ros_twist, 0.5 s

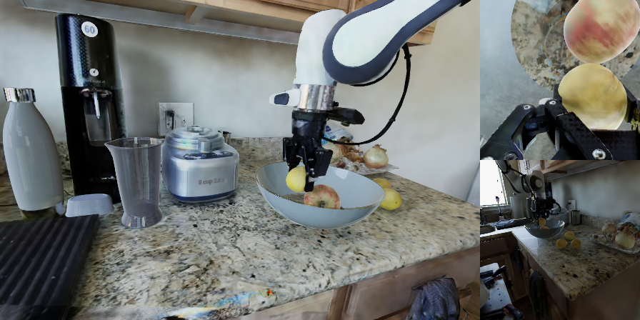R 491 321 99, -2 1 -100, -100 -2 2, 57. Camera 79 658 307, 87 -38 -30, -39 -92 6

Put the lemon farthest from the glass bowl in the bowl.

twist: {linear: {x: -0.001, y: -0.001, z: -0.056}, angular: {x: 0.00, y: -0.01, z: -0.01}}
gripper: {position: 0.023}
